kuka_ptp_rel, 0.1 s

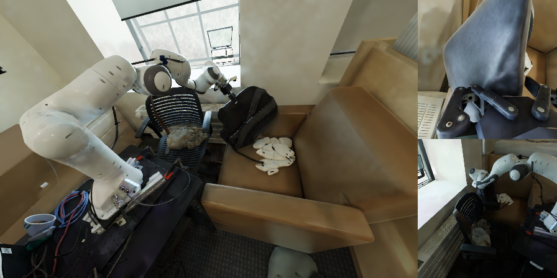R joints -3 77 -5 -46 -40 121 -106, 784 -210 0, 4 -62 -78, -85 -43 30, 88. Camera 15 -549 543, 52 48 -71, 52 -84 -18

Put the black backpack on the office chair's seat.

PTP_REL {A1 0.10, A2 -0.10, A3 0.04, A4 -0.04, A5 0.05, A6 -0.17, A7 0.04}
GRIP(84.0)
